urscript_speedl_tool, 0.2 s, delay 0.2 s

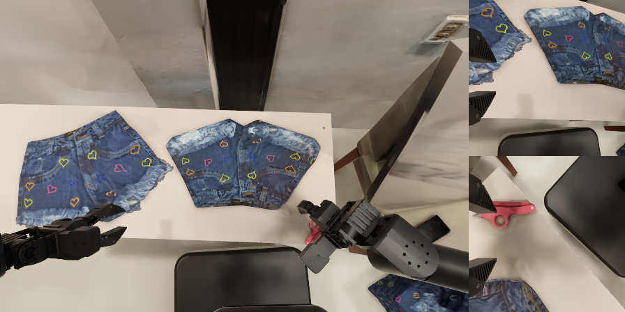R 223 851 44, -3 100 7, -73 -7 68, 61. L -291 757 35, 34 89 31, 6 30 -95, 39. Camera 913, 0 97 26, 100 0 0

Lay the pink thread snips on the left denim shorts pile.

speedl(in_tool([-0.003, -0.020, 0.038, 0.02, 0.00, 0.02]), a=5) # right
rq_move(108) # right
speedl(in_tool([-0.002, 0.000, -0.006, 0.03, -0.04, 0.01]), a=5) # left
rq_move(161) # left
